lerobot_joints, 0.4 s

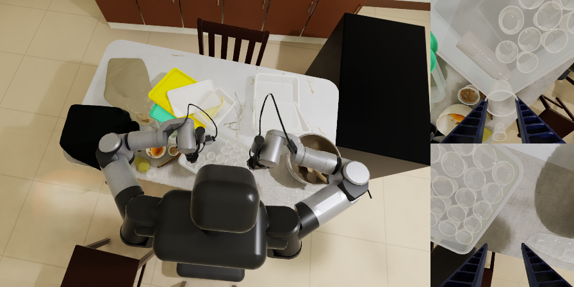R joints -68 -72 58 -133 -87 89 -23, 249 -199 154, 0 0 -100, 18 -98 0, 48. L joints -66 52 -54 -121 76 99 72, 292 128 135, 0 -1 -100, -89 -45 0, 40. Camera 28 -2 1201, 30 1 -95, 8 -100 1
{"right_j1.pos": -68.3, "right_j2.pos": -72.4, "right_j3.pos": 58.1, "right_j4.pos": -132.9, "right_j5.pos": -86.9, "right_j6.pos": 89.0, "right_j7.pos": -23.3, "right_grip.pos": 46, "left_j1.pos": -65.9, "left_j2.pos": 52.3, "left_j3.pos": -54.2, "left_j4.pos": -120.7, "left_j5.pos": 76.3, "left_j6.pos": 99.4, "left_j7.pos": 72.5, "left_grip.pos": 39}

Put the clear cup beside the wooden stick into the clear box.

{"right_j1.pos": -68.3, "right_j2.pos": -72.4, "right_j3.pos": 58.1, "right_j4.pos": -132.9, "right_j5.pos": -86.9, "right_j6.pos": 89.0, "right_j7.pos": -23.3, "right_grip.pos": 47, "left_j1.pos": -76.7, "left_j2.pos": 39.4, "left_j3.pos": -64.0, "left_j4.pos": -99.3, "left_j5.pos": 75.1, "left_j6.pos": 93.3, "left_j7.pos": 87.9, "left_grip.pos": 36}
